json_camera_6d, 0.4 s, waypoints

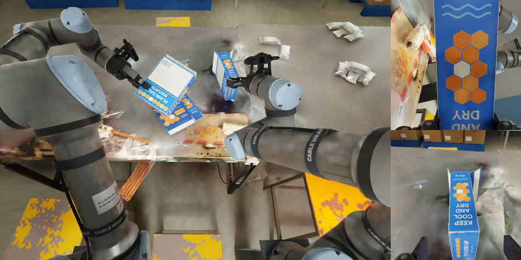R 182 -210 775, -17 -39 90, 98 -15 12, 88. L -171 -149 703, 80 59 -10, 1 -17 -98, 51. Camera 740, 1 -52 -86
{"right": {"position": [0.182, -0.210, 0.775], "rotation": [-0.092, -0.908, -0.408, 0.980, -0.154, 0.122], "gripper": 0.088}, "left": {"position": [-0.171, -0.149, 0.703], "rotation": [0.600, -0.787, 0.143, 0.006, -0.174, -0.985], "gripper": 0.051}}

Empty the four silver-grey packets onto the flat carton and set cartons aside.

{"right": {"position": [0.182, -0.210, 0.775], "rotation": [-0.092, -0.908, -0.408, 0.980, -0.154, 0.122], "gripper": 0.088}, "left": {"position": [-0.100, -0.113, 0.672], "rotation": [0.379, -0.734, 0.563, 0.075, -0.582, -0.810], "gripper": 0.050}}
